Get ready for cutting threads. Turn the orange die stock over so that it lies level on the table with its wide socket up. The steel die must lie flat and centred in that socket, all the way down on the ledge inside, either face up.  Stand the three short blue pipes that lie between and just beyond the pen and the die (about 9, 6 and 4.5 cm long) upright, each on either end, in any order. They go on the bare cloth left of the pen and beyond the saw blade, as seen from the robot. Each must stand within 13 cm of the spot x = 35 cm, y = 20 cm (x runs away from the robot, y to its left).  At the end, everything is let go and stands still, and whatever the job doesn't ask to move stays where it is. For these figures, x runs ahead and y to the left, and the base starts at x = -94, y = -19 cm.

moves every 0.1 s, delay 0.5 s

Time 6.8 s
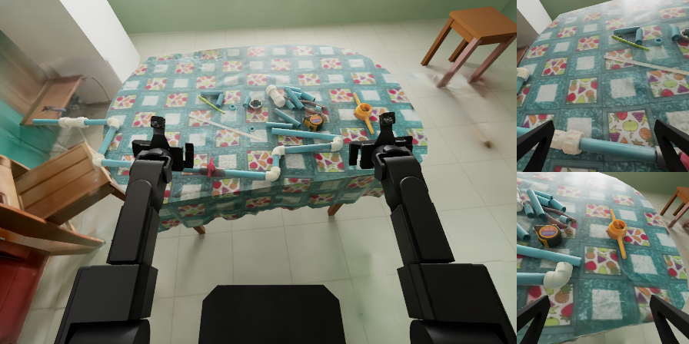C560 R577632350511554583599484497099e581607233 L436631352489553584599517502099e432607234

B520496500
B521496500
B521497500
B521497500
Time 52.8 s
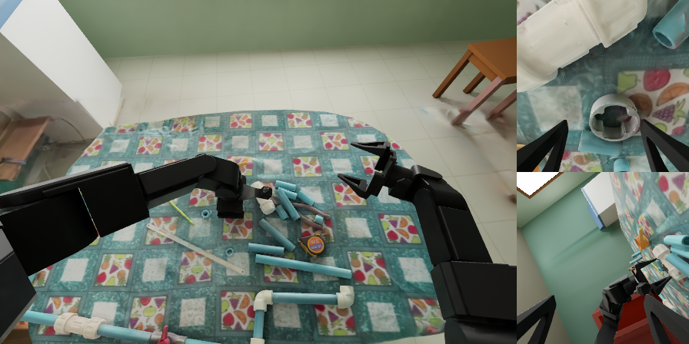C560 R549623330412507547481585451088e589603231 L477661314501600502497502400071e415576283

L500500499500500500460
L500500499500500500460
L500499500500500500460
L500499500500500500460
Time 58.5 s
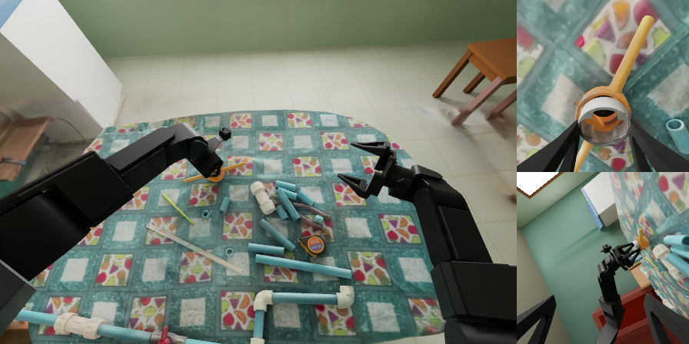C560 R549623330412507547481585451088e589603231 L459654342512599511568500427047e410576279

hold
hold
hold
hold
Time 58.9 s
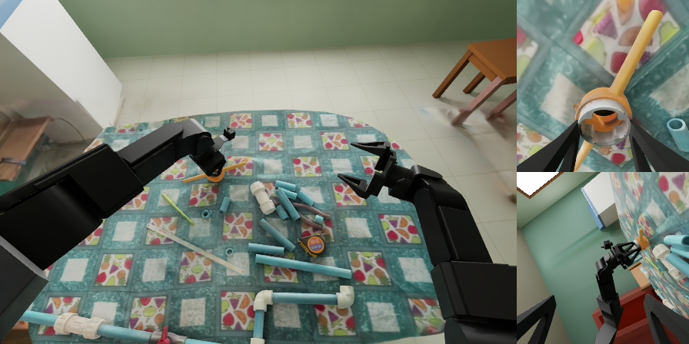C560 R549623330412507547481585451088e589603231 L459655343504600504568500427047e413575283

hold
hold
hold
L500500500500500500518
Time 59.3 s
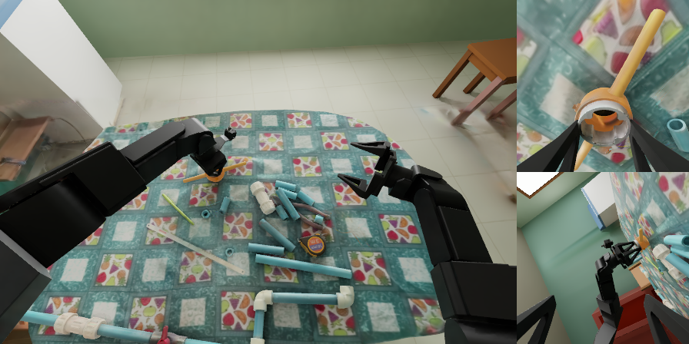C560 R549623330412507547481585451088e589603231 L459655343503600503569500427047e414575283

L500500500500500500518
L500500500500500500516
hold
L499500499
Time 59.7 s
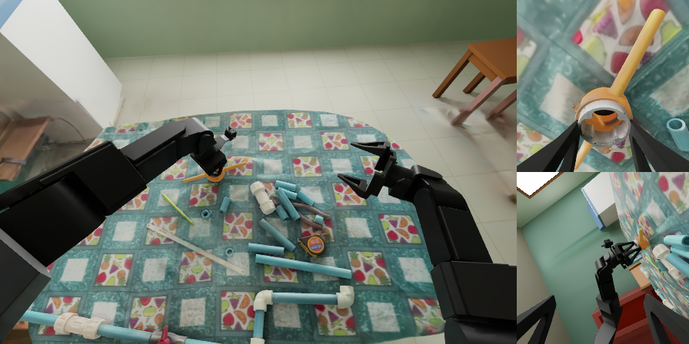C560 R549623330412507547481585451088e589603231 L459655343503600503568500427047e414575284

hold
L500495499
L500490499
L502485496500498500482
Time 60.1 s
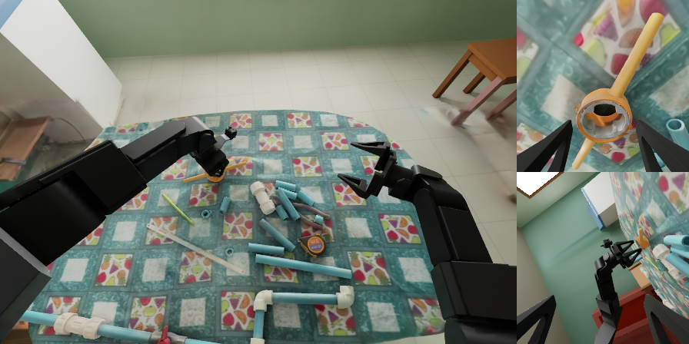C560 R549623330412507547481585451088e589603231 L459655343503600503568500427063e415575284

L504480493499496500482
L508484482497490501486
L506490473496483502500
L513501457494480502500
L516506450492477503500e500517482
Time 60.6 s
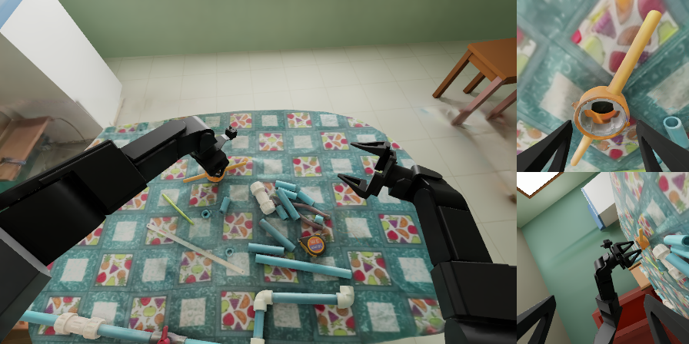C560 R549623330412507547481585451088e589603231 L461653342502600501570500428055e414575283

L519507457493480502500e504512489
L517508461494485502500
L512512471496489502500
L513517476496495501500e506505498
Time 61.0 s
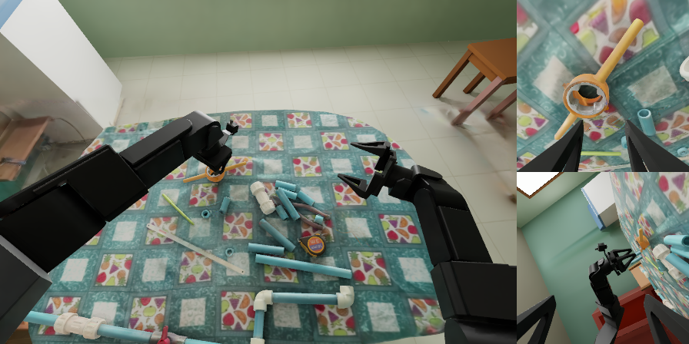C560 R549623330412507547481585451088e589603231 L463647336498600496583499444041e414577281

L507512488e502496506
L499508495
L495502504
L495502501
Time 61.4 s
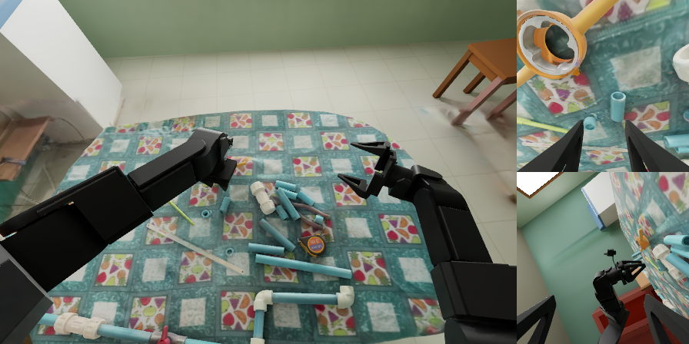C560 R549623330412507547481585451088e589603231 L467651321496599485597500474041e415582277

L495501500
L496501500
L496501500
L496501500
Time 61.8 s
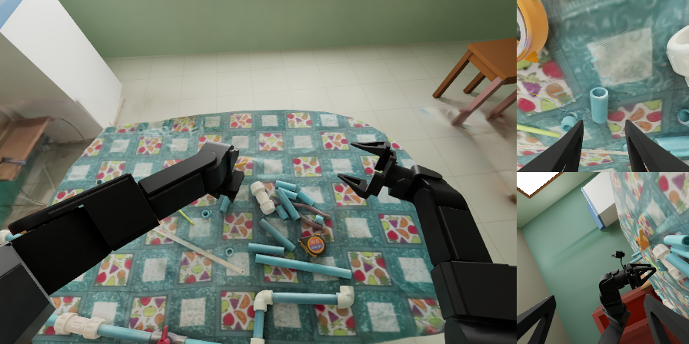C560 R549623330412507547481585451088e589603231 L471654317496599483597499475041e417583277

L497501500
L498500500
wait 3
L500501500
L500503500
L499508500
L499512499500501500500e501493508
L499515498e502492510
L495515502501503503500
L496514503
L497514499
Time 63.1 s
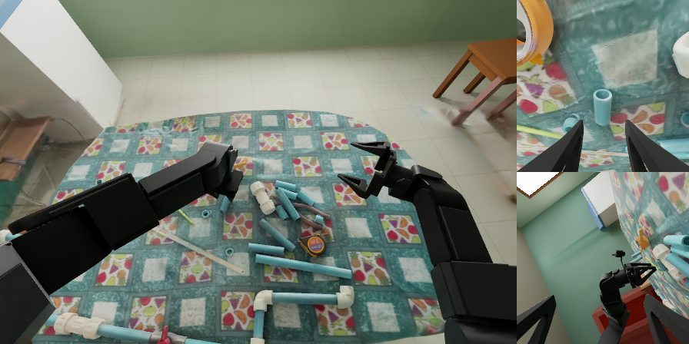C560 R549623330412507547481585451088e589603231 L470655318496599484597500475041e417583278

L503510497
L506508495e506497506
L506505496e504496506
hold
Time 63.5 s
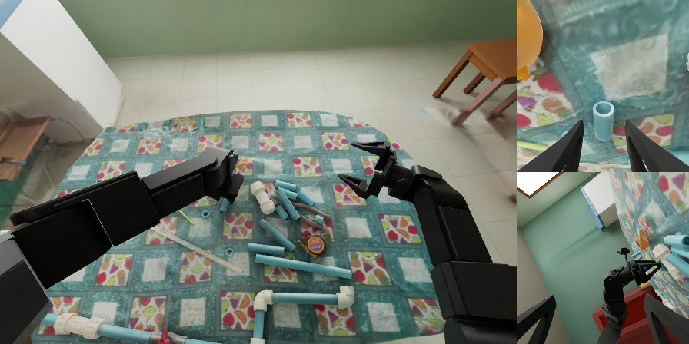C560 R549623330412507547481585451088e589603231 L469660318496599484597500475041e418581280

L500499504
L501499503
L501499502
L502499502
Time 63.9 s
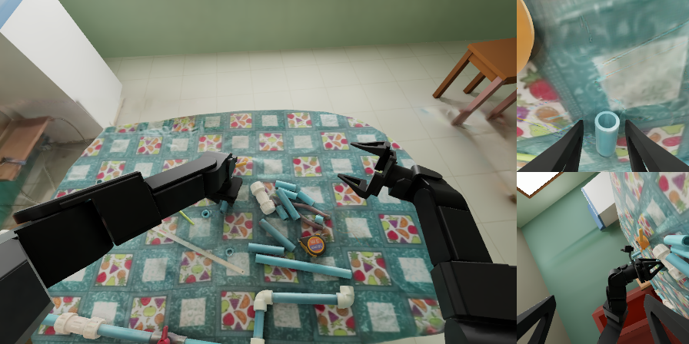C560 R549623330412507547481585451088e589603231 L469664317497598483597499475041e419581280

L502499501
L502499501
hold
hold
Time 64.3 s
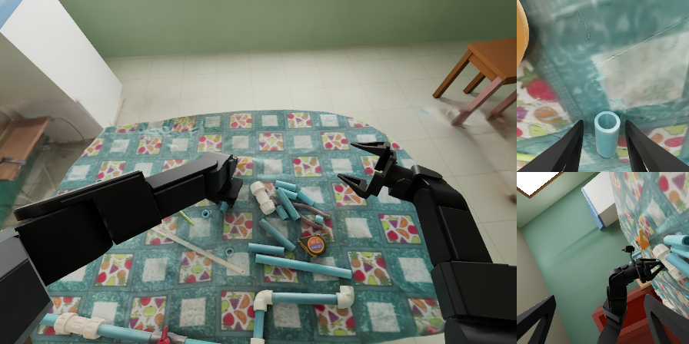C560 R549623330412507547481585451088e589603231 L469664317496598483597499475041e419581281

hold
L501500499500500500460
L501500499500500500460
L501500499500500500475
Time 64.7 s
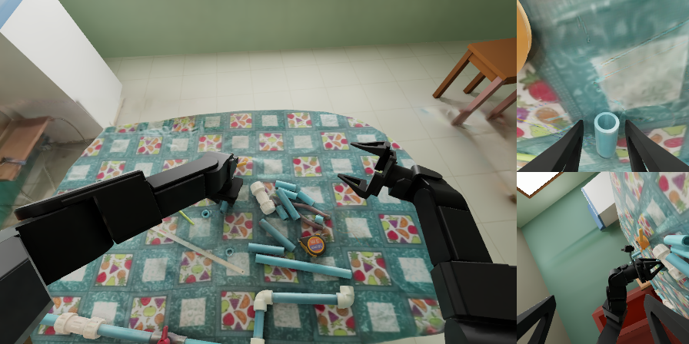C560 R549623330412507547481585451088e589603231 L469664318496599483597500474041e419581281

L501500499500500500480
L501499499500500500480e500494506
L501498499500500500480e499493507
L498493499
L498489499
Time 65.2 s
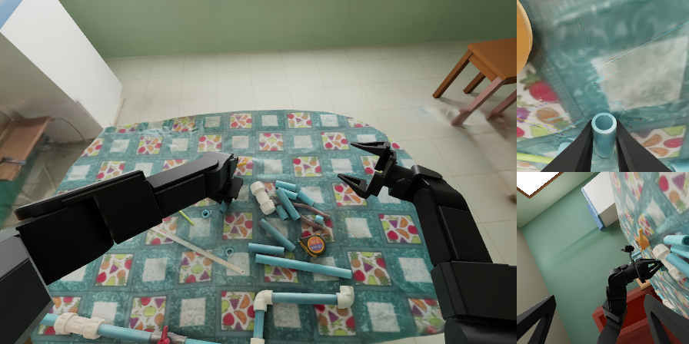C560 R549623330412507547481585451088e589603231 L469664318496599483597500475021e420581281

L497482502503500498490
L490478505506499499490
L475480509514496499490
L468482514521495499490
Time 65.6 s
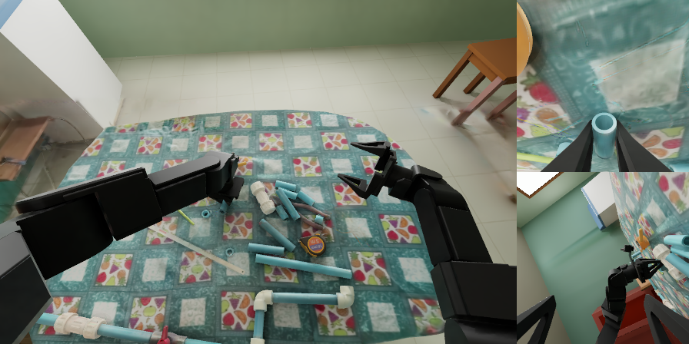C560 R549623330412507547481585451088e589603231 L469664318495599484597501475020e420579283

L460487511525493498490e459496471
L456497505527492498490
L452499504527492498490
L452498507527491498490
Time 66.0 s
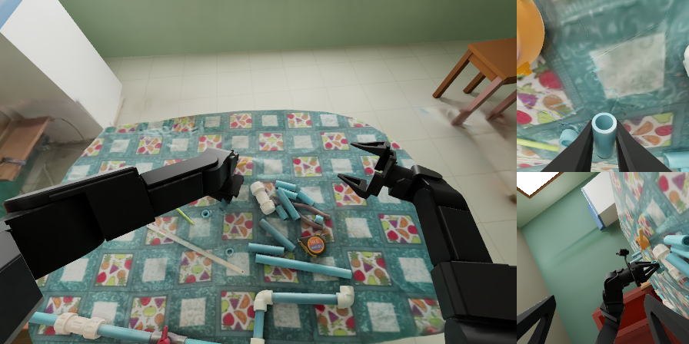C560 R549623330412507547481585451088e589603231 L468657321496600494597503475020e414578280

L450495510529491499490
L450497509529491499490
L447499508528490499490
L443501509527489499490
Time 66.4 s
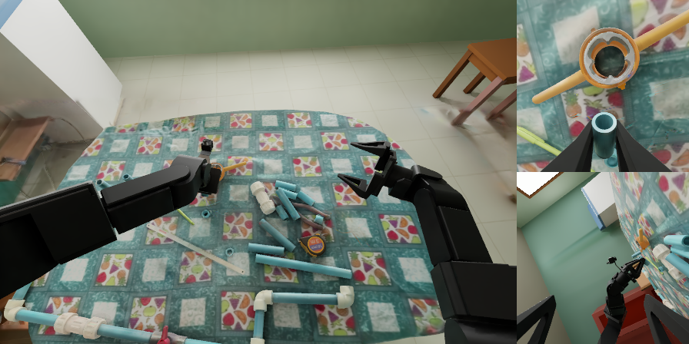C560 R549623330412507547481585451088e589603231 L454653328496595531599508486020e403577272

L437504509527487500490e500515464
L436507508526487500490e507517470
L444513505522488500490
L455518504518490500490
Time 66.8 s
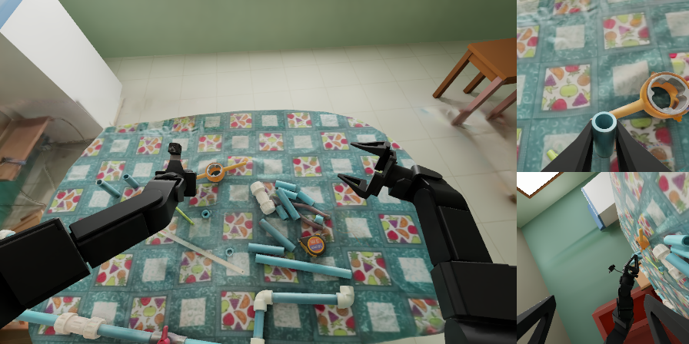C560 R549623330412507547481585451088e589603231 L439649336495571571600508499020e395581256

L465523500510492500490
L470526497504492500490
L481519499502494500490
L487514502500495500490
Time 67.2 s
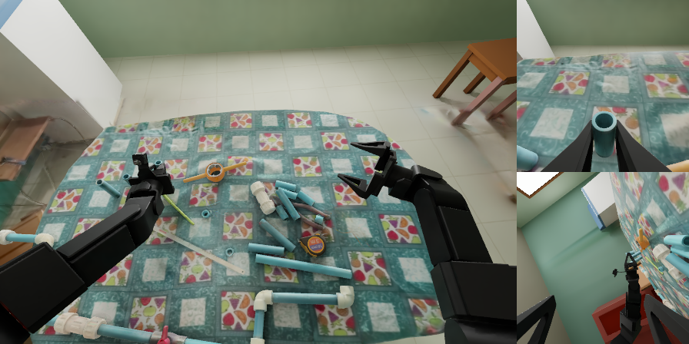C560 R549623330412507547481585451088e589603231 L419645343486533594599503513020e395586244

L491507502500497499490
L491505500
L491502500
L492500501
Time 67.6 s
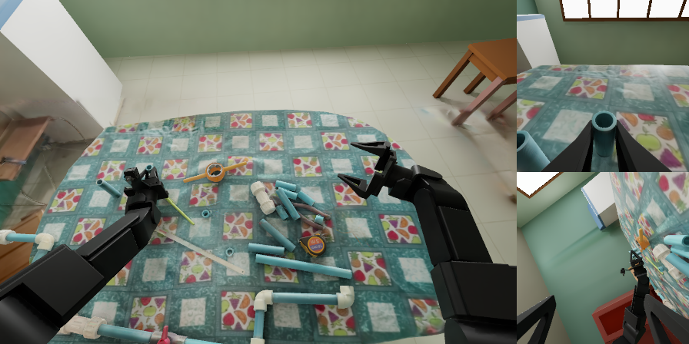C560 R549623330412507547481585451088e589603231 L410652343481518597598500519020e401590244

L494499501
L494499501
L495499501
L496499501
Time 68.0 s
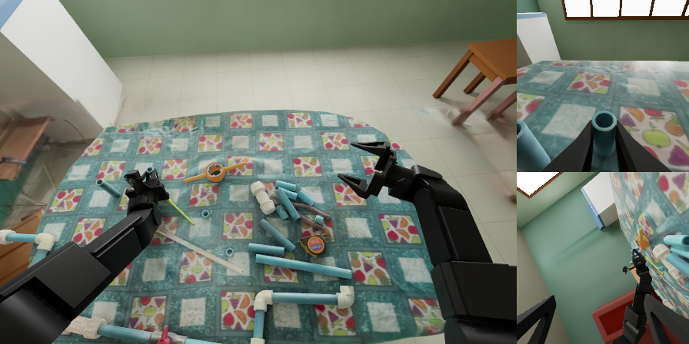C560 R549623330412507547481585451088e589603231 L409655343480518596598500520020e403591246

L498500500
hold
hold
L499503500
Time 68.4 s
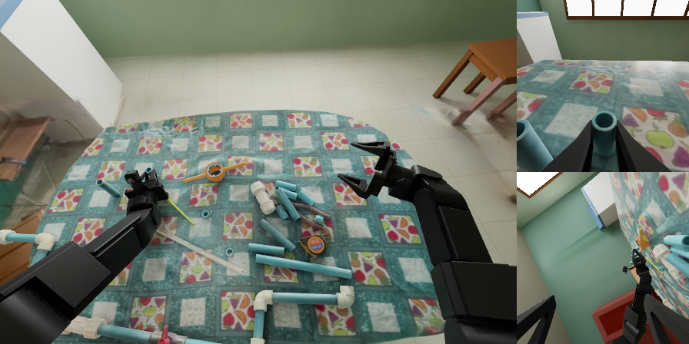C560 R549623330412507547481585451088e589603231 L408656343479518596598500521020e403591246

L500505500
L500504500500500500528
L500501500500500500528
L500500500500500500523
L501501500500500500505
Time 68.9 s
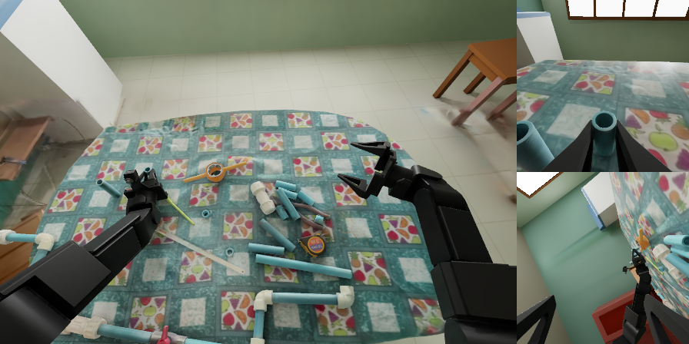C560 R549623330412507547481585451088e589603231 L407655343478518596598500522020e403591246

L501500499
L501499498
L502497494
L503495490
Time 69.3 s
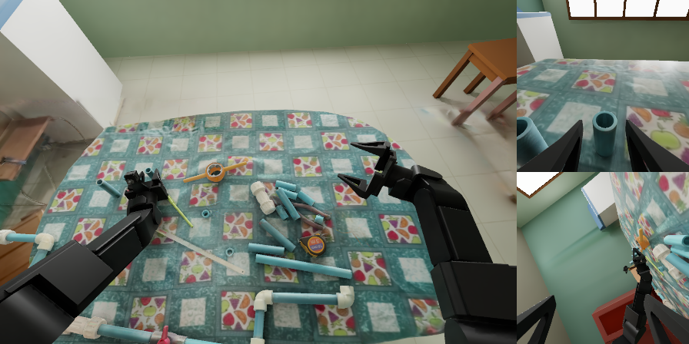C560 R549623330412507547481585451088e589603231 L407656343478517596597500522044e404592247

L506488483
L507486475
L504473470498502500500
L505462469497503499500
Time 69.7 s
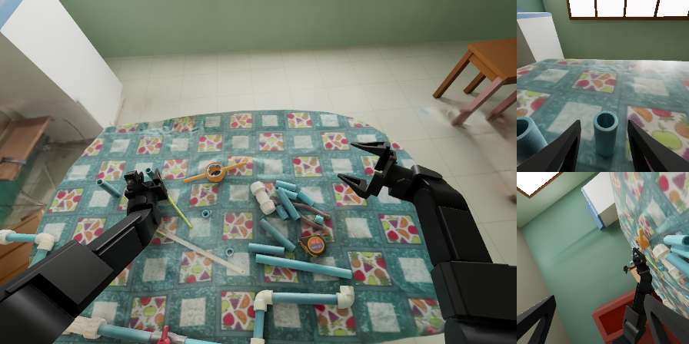C560 R549623330412507547481585451088e589603231 L407656343477517596597500523046e404592246

L512454465497505498500
L516455460494505497500
L519466456493506496500
L519475456493506496500e479478466
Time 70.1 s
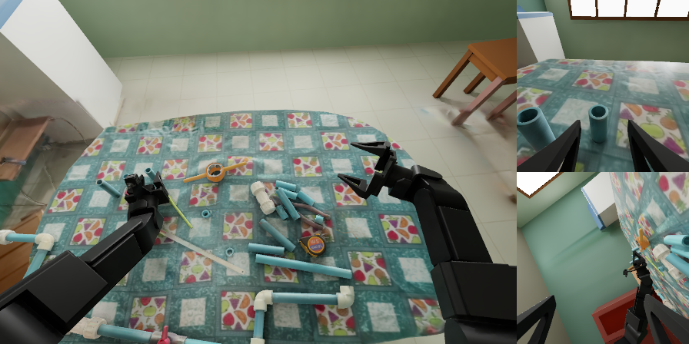C560 R549623330412507547481585451088e589603231 L409652336476521595597501525046e399590239

L514487465493504497500e488486474
L511491474496504499500
L505492488499503500500
L501494494
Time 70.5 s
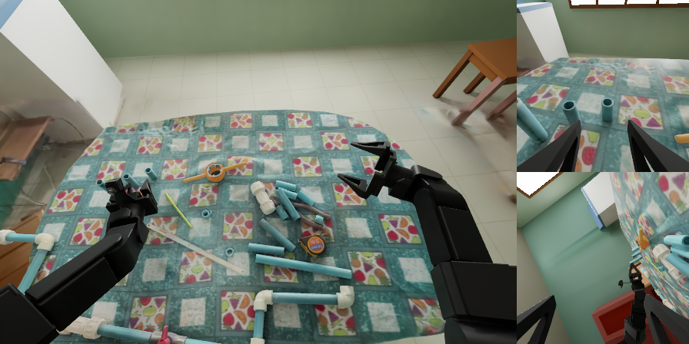C560 R549623330412507547481585451088e589603231 L411640324478529593597501522046e389583228

L500496495
L500496496
L500496495
L500496496
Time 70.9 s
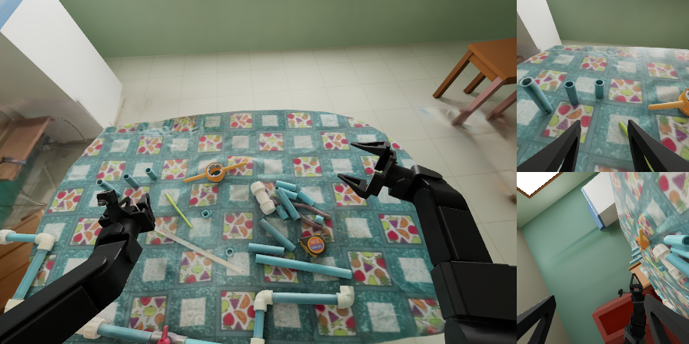C560 R549623330412507547481585451088e589603231 L416637312483538591598498519046e385579220

L500498497
hold
hold
hold
hold
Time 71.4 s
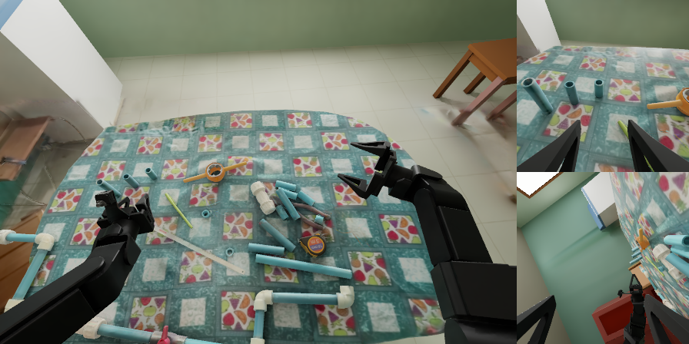C560 R549623330412507547481585451088e589603231 L416636312484538591598499518046e384578219

hold
hold
hold
hold
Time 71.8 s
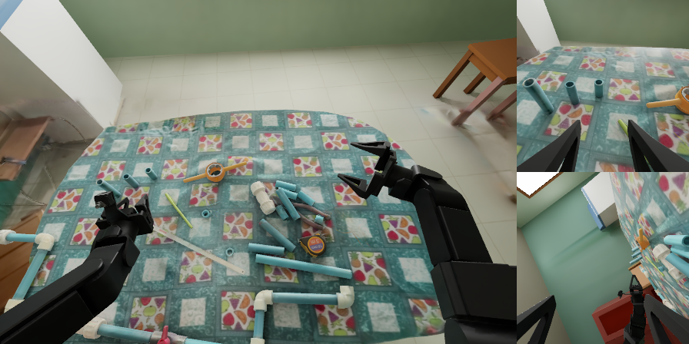C560 R549623330412507547481585451088e589603231 L416636311484537591598499518046e384577219

hold
hold
hold
hold
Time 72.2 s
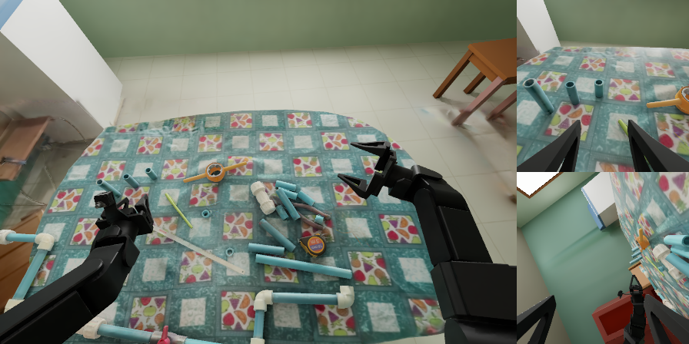C560 R549623330412507547481585451088e589603231 L416636311484537591598499517046e384577219

hold
hold
hold
hold
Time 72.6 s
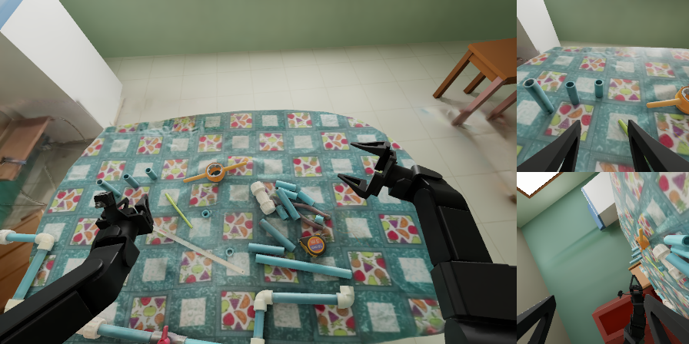C560 R549623330412507547481585451088e589603231 L416636311484537591598499517046e384577219

done
